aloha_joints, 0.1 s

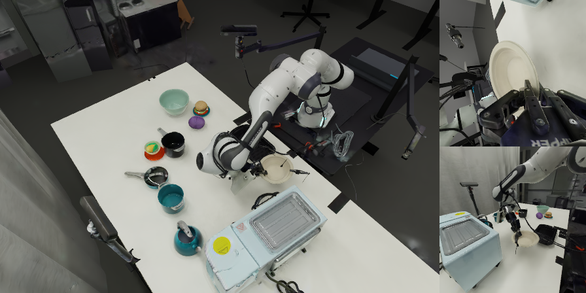R joints 5 51 -10 -76 29 73 108, 513 98 86, -73 42 -55, 49 -25 -84, 13. Camera 1163 501 1219, -42 -45 -79, -73 68 0
[0.086, 0.887, -0.170, -1.319, 0.504, 1.267, 1.888, 0.15]

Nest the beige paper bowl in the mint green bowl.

[0.096, 0.852, -0.176, -1.372, 0.506, 1.275, 1.910, 0.15]
